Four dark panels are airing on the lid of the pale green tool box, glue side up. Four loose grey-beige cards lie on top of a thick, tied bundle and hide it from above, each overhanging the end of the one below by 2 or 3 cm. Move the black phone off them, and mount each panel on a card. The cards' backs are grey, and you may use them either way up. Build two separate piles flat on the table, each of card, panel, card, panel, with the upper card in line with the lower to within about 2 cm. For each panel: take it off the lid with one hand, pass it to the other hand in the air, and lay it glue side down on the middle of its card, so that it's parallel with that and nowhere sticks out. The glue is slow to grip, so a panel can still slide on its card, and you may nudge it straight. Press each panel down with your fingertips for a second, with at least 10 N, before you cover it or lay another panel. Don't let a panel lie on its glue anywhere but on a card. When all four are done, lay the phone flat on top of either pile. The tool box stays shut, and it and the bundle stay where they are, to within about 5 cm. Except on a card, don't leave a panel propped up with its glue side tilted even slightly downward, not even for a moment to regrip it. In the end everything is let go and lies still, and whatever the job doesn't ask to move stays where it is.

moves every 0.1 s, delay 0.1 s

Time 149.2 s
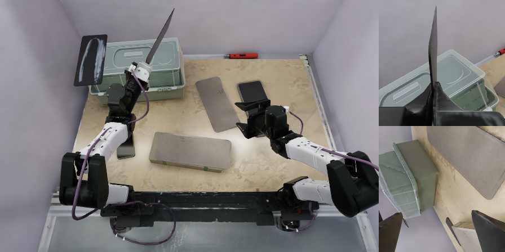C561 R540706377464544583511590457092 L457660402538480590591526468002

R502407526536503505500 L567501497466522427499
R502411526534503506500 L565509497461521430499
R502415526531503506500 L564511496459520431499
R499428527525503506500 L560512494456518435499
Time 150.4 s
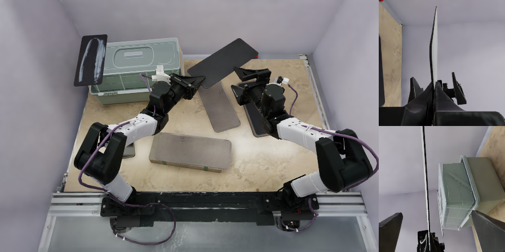C561 R536679400468508594502600492092 L504674396558503581506400500002

R497473502509499502500 L502491500500500496499
R497474502508499501500 L502491500
R497475502508499501500 L502492500
R497477502507499501500 L501493500
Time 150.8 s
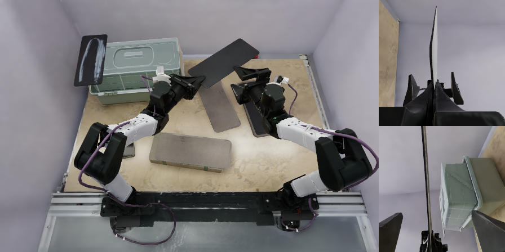C561 R535678400468507595501600493092 L504674395559504581502400503002

R498482501506499501500 L501495500
R499491500503499500500 L500496500
R499497499 L500497500
L499497500
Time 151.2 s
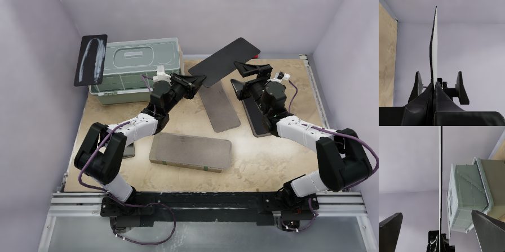C561 R535672401468501595500600499092 L505673395559503581501400503002

L499497500
L499497500
L499497500
L499497500
L499497500
L499498500
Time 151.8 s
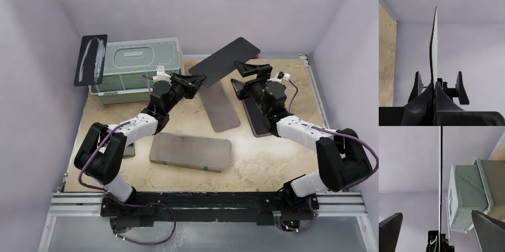C561 R535672401468500595500600500092 L505673395559503581501400502002

hold
hold
hold
hold
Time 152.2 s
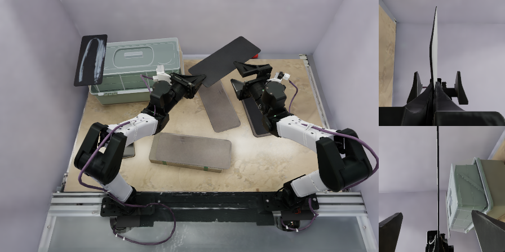C561 R535672401468501595500600499092 L505672395559502581501400502002

hold
hold
hold
R494500507500500500460
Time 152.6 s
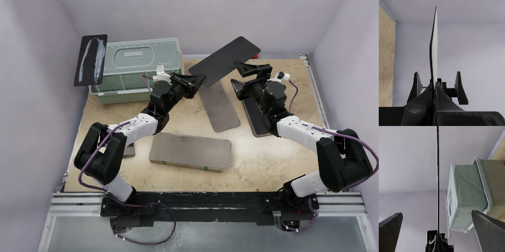C561 R535672401468501595500600499092 L505672395559502581501400502002

R487501514499499500460
R485502517499499500460
R487511518497500499460
R493517512496501499460
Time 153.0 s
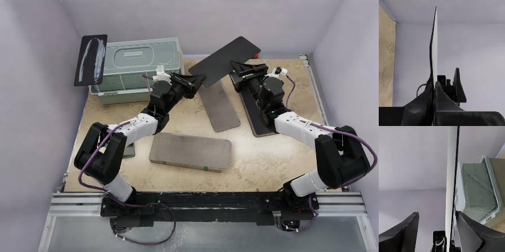C561 R531668403466498594499600502043 L505672395559502581501400502002

R498516508497501499465
R500508505499501500485 L501502499
R501505505499502500495 L501503499
R501504505 L501504499
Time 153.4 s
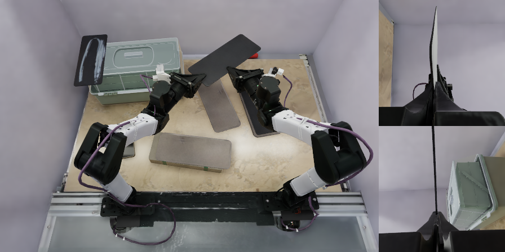C561 R530672404466501594500600499002 L504671396558500581500400500002

R501505505 L500504500
R501504504 L500504500
R500504504 L500504500
R501503503 L501503499
